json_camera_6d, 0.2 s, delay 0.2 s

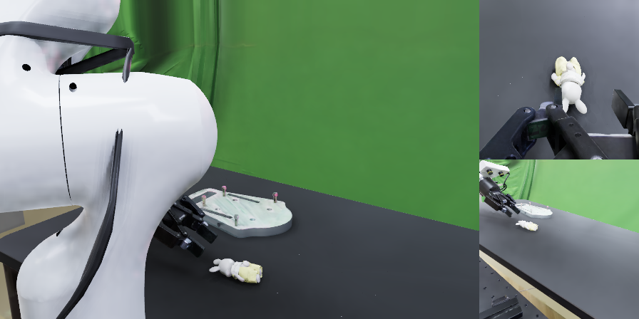R -63 152 911, 78 62 -10, -33 26 -91, 55. Camera 488, 0 -95 -30
{"arm": {"position": [-0.063, 0.152, 0.911], "rotation": [0.534, -0.742, -0.406, -0.327, 0.262, -0.908], "gripper": 0.055}}

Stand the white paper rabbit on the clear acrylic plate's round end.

{"arm": {"position": [-0.065, 0.153, 0.918], "rotation": [0.521, -0.744, -0.418, -0.327, 0.279, -0.903], "gripper": 0.054}}
